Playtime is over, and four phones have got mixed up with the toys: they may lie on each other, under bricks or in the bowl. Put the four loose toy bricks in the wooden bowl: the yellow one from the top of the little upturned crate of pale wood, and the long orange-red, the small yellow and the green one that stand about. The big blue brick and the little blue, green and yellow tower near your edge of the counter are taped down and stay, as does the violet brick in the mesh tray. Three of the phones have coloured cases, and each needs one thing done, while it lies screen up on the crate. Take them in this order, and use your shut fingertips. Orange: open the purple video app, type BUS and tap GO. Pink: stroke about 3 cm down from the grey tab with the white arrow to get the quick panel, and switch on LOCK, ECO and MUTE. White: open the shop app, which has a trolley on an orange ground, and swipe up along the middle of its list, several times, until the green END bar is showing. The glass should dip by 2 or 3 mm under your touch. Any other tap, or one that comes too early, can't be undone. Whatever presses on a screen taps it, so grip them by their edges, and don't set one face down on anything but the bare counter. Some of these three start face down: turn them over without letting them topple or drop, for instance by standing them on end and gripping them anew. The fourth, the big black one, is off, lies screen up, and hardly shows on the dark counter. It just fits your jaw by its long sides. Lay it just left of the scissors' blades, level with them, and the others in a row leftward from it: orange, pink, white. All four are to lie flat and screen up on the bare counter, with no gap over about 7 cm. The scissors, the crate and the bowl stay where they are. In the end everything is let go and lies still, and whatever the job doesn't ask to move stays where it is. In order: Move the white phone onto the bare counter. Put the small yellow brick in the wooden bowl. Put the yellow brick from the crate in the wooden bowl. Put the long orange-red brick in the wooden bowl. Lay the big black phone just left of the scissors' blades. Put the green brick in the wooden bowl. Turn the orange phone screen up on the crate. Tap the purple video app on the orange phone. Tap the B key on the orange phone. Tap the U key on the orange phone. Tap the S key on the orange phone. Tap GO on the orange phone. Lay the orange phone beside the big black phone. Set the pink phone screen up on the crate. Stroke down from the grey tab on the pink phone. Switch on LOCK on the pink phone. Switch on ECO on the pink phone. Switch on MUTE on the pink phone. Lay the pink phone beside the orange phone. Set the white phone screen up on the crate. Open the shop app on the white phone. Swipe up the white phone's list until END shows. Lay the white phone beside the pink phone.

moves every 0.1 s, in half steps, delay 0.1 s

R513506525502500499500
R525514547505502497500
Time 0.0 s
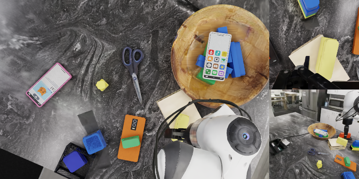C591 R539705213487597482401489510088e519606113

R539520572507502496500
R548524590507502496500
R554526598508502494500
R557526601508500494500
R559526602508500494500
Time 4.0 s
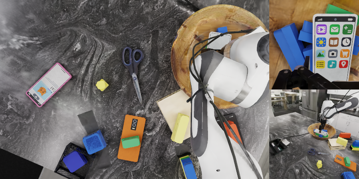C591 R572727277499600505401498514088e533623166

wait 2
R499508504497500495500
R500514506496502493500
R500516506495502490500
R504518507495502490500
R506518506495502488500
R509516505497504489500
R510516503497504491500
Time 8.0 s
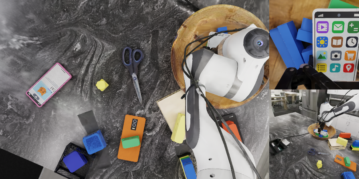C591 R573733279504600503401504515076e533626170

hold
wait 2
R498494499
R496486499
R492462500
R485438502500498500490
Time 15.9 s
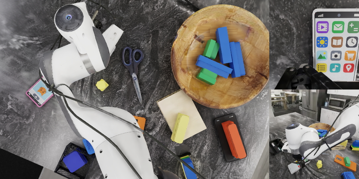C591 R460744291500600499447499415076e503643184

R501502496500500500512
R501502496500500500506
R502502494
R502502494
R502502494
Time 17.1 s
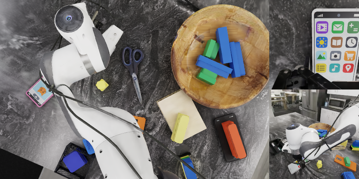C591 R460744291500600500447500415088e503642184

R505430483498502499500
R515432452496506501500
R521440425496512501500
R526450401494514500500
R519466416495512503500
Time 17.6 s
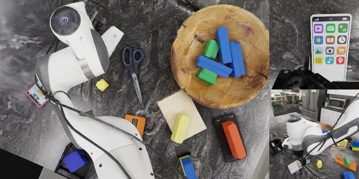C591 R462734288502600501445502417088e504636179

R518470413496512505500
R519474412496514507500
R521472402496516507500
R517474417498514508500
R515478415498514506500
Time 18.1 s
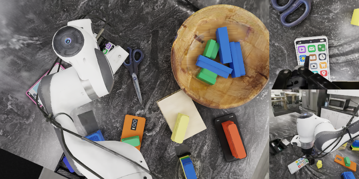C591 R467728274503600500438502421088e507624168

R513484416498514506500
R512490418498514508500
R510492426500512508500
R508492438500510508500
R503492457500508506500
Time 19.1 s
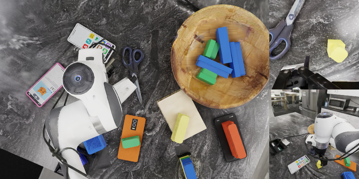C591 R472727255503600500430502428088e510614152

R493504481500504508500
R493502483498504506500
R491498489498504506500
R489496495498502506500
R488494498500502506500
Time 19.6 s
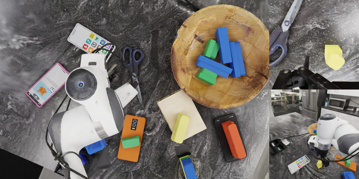C591 R473729252503600500429502429088e510613150

R487494500500502506500
R487494500500502506500
R487494500498502506500
R489494501498500506500
R491496502
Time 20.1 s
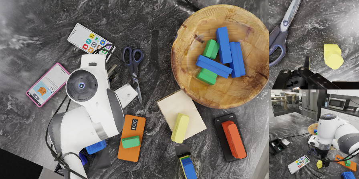C591 R472729252502600500428501430088e510613150

R495496503
hold
hold
hold
hold
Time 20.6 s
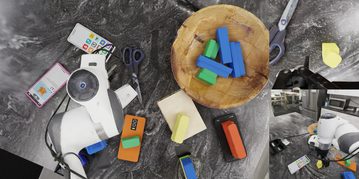C591 R472728252500600500428500430088e510613149

hold
hold
hold
hold
R498516501498500499482
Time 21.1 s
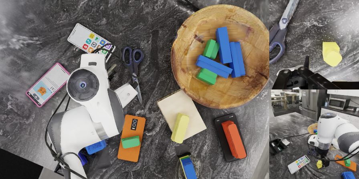C591 R472728252500600500429500430088e510613150

R495528503498500499482
R494536505498498499484
R494536506500498500495
R495534509
R495530511
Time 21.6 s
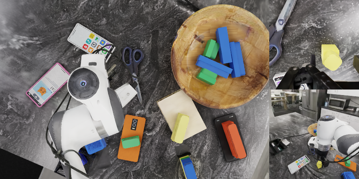C591 R471731251500600498429499429070e510613151

R497528511
R497528510
R497530510
R500524508
R500520508
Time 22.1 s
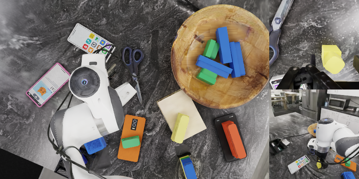C591 R471735252499600498429498429070e510614153

R500514506
R500512506
R502510507
R502510507
R503510505
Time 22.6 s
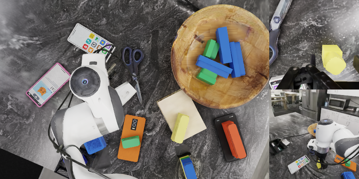C591 R470736252499600498429498429070e510615154

R503508503
R504506501
hold
hold
hold
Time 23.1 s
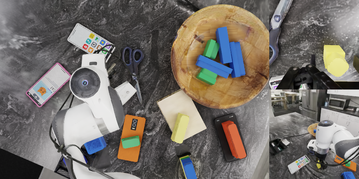C591 R471737253500600499430499428070e510615155

hold
R501498498500502500460
R501498498500502500460
R501498498500502500460
R501498498500502500460
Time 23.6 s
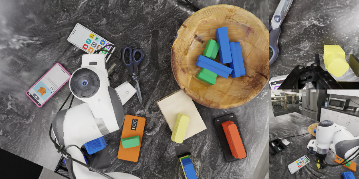C591 R471737253500600499430499429052e510615155

R501498498500500500460
R500498500500500500464
R501498498500500500469
R501498498500500500469
R501498498500500500469
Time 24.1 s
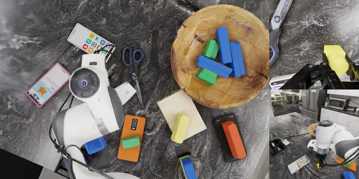C591 R471737253500600499429499429031e510615154

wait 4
R502474501
R504450501
R534432510498506499490
R563422519498510499490
R584428528496514501490
R589440529495514503490
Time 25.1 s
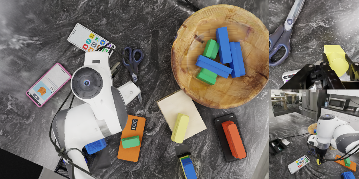C591 R476729255501600502427502432031e511613151

R585452530494512505490
R552470520494506505490
R549472519494506506490
R551468520492508506490
R563462526492510506490
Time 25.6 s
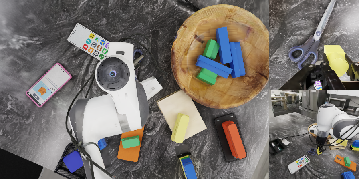C591 R491721260502600502421503438031e514612149

R550468521494506506490
R551468524494506506490
R555468525494506506490
R565462528494508506490
R547472525494506506490
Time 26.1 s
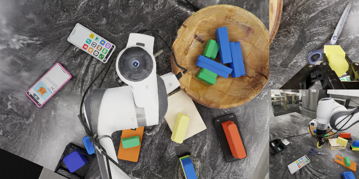C591 R504715265503600502417504445031e516612149

R550474528493506508490
R553478531493506508490
R566476537493508508490
R549486532493506508490
R552494535495506509490
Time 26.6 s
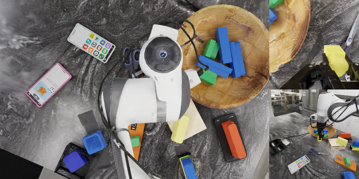C591 R517709269503600502413504451031e519613150

R557500538495508509490
R568500544493508508490
R552502537493506508490
R555506540493506508490
R559508541495508509490
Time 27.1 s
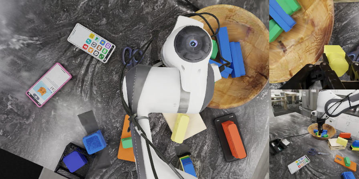C591 R529707273503600502410504457031e521615154

R570510544495508509490
R554510537495506509490
R557514540495506509490
R561518541495508509490
R571520547495508509490
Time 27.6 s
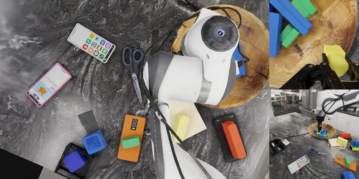C591 R542708278503600502407504464031e524618159

R553518539495506509490
R557522540495506509490
R558526543495508509490
R570530546495508509490
R553526539497506510490
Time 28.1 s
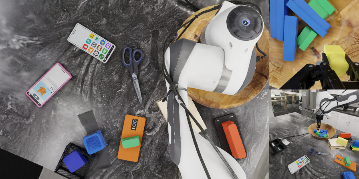C591 R555710283503600501404504471031e528622166

R557528540497506510490
R562530542497508510490
R572530545497510510490
R555526540497506510490
R553530539497506510490
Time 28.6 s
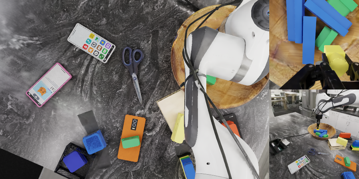C591 R568714288503600501402503479031e532629172

R547532537497504510490
R545532537497504510490
R536528532497504510490
R525534527497502510490
R514536521500500508490
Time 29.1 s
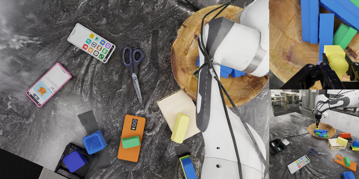C591 R577718292503600500401503483031e536636178

R507536517500500508490
R504530516500500508490
R502526515500500508490
R502526515502498509490
R502530515502498509490
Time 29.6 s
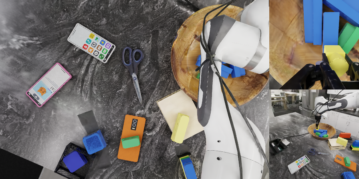C591 R579721293503600499401503484031e538639180

R502532513502498509490
R502532515502498507490
R502526515502498507490
R500520515504498507490
R500516513504498507490
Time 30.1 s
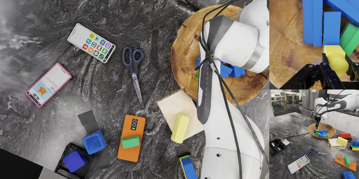C591 R579724293503600498401503484031e538640181

R500514513502498507490
R499514510502498509490
R499514510502498509490
R501512511502498507490
R502510509
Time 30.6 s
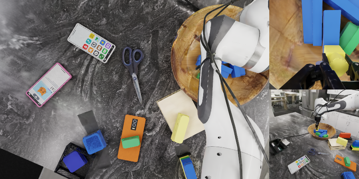C591 R579725294501600499401501484031e538641181

R498510506
R498510506
R497510503
R495510503
R494508500
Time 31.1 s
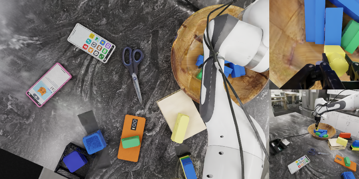C591 R580725295500600500401500484031e539642182

R492508498
R492508498
R493508496
R493508496498500501515
R493508496498500501515
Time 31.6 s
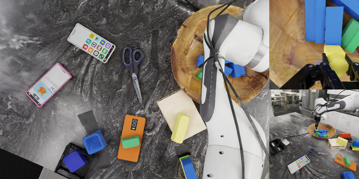C591 R580725295500600500401500484031e539642182

R493508496498500501515
R495504496498500501509
R501490496
R505482497
R505480497
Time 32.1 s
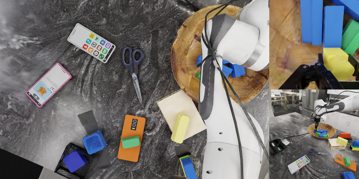C591 R579728295499600499401499483046e539643183

R504486495
R500490494
R498494493
R498496493
R497474495
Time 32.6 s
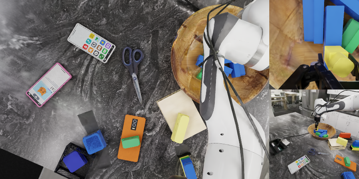C591 R579726295499600499401499483046e539643183

R499450496
R495428488501502498540
R491416481501504498540
R480438456501508498540
R468464434501512498530
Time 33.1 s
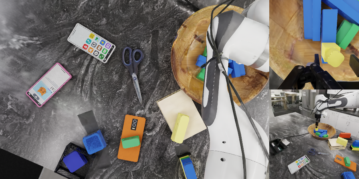C591 R578716294499600500401499484063e539639180

R456488411498516499520
R451500401499518498510
R448504396501518496500
R448504394501518496500
R463504416504514495500
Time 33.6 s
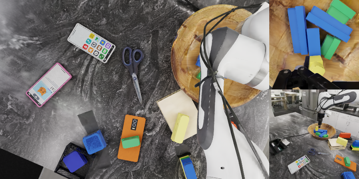C591 R571712281497600498400497491088e534627169

R465504414504514495500
R466504412504516495500
R461504407504516495500
R468502426504512493500
R467500423504514493500
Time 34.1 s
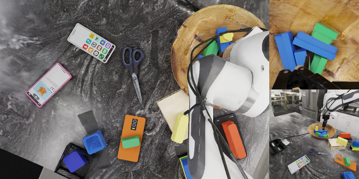C591 R564712266496600497400496499088e530617156

R466500419504514493500
R464502412505516491500
R475502430505512491500
R472500427505512491500
R471500422505514491500
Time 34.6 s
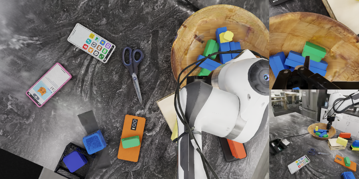C591 R557711253495600498400496507088e526610143

R467500415503516490500
R475500432505512491500
R473500431505512491500
R470500426505512491500
R466500419505514491500
